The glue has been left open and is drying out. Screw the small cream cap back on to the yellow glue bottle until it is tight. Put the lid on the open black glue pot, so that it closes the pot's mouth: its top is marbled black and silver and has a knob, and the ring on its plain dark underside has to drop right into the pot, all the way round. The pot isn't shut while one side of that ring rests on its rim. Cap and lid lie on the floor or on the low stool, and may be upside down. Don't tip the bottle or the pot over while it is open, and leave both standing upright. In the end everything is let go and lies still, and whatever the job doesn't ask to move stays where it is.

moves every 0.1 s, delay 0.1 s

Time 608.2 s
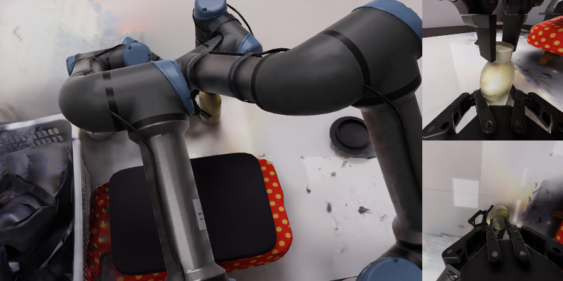C559 R496766448500600500526500404031 L498790445581547466462500408059

R500499500500521500490
R500500500500521500490
R500500500500521500490
R500499500500521500490
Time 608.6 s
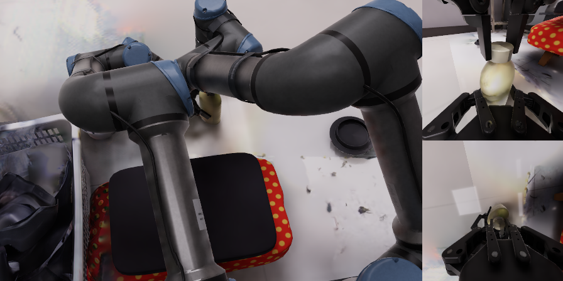C559 R496766448500600500503500400031 L498790446581547466462500408059

R500500500500500500490
R500500500500500500490
R500500500500487500490
R500500500500503500490
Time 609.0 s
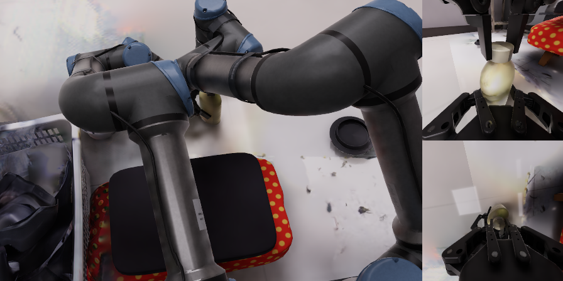C559 R496766448500600500502500400031 L498790445581547466462500408059

hold
hold
R500500500500507500490
R500500500500514500490
R500500500500519500490
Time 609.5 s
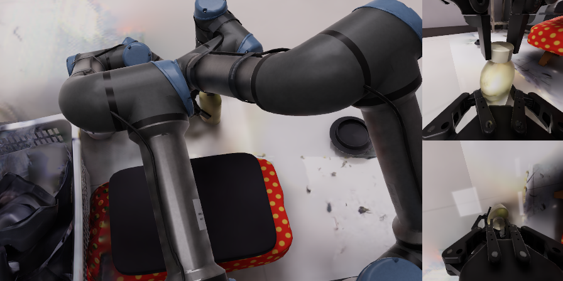C559 R496766448500600500499500400031 L498790445581547466462500408059

R500500500500519500490
R500500500500518500490
R500500500500518500490
R500500500500500500490
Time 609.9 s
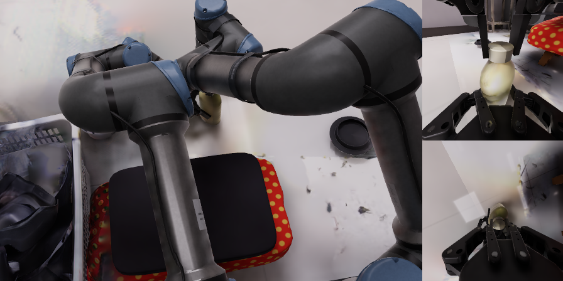C559 R496766447500600500477500403031 L498790445581547466461500408059

hold
R504500503500489500490
R504500503
R503500503
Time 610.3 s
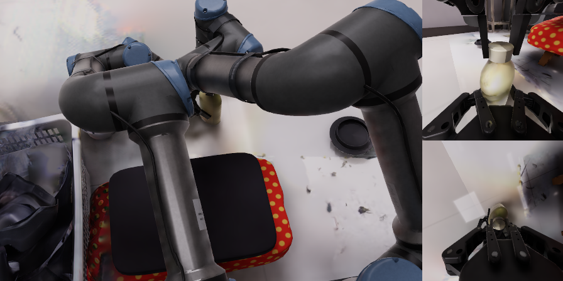C559 R496766448500600500478500402031 L498790446581547466462500408059

R502500503
R502500502
R502500502
R502500502
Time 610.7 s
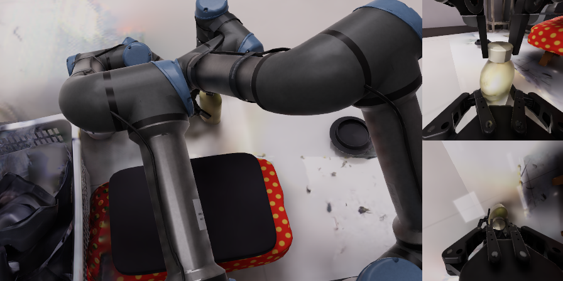C559 R496766448500600499478499402031 L498790446581547466462500408060

R502499502
R501499502
R501499502501507500490
R501499502501512500490
R501499502501517500490
R501499502501516500490
R501499502501517500490
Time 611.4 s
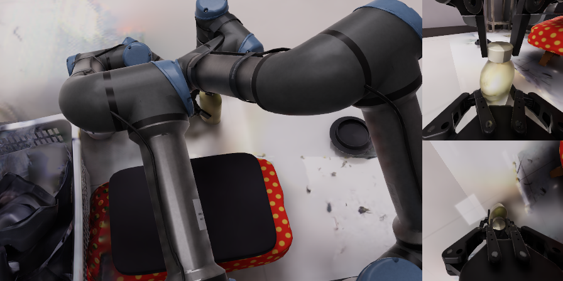C559 R496766448500600500464500407031 L498790446581547466462500408060

R501499502501516500490
R501499502500516499490
R501499502500516499490
R501499502500516499490
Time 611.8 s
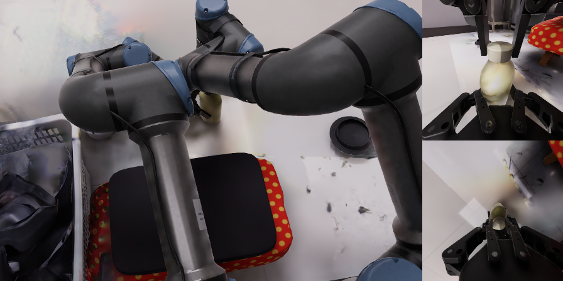C559 R496766448500600500446500416031 L498790446581547466462500408059

R501499502501516500490
R501499502501517500490
R501499502501517500490
R501499502501517500490
